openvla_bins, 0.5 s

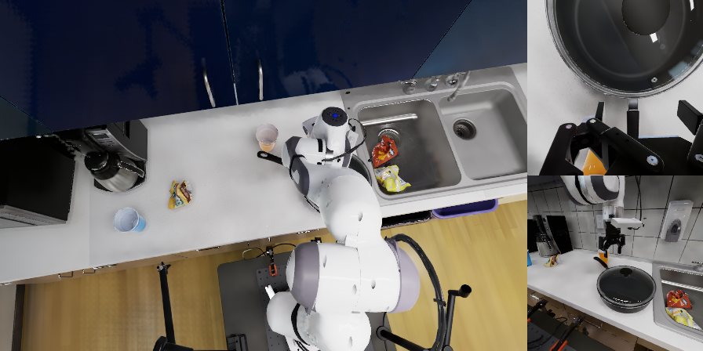R 185 -48 1129, 0 32 95, -34 89 -30, 87. Camera 1221, 0 -31 -95

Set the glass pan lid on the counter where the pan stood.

168 142 124 128 128 128 255
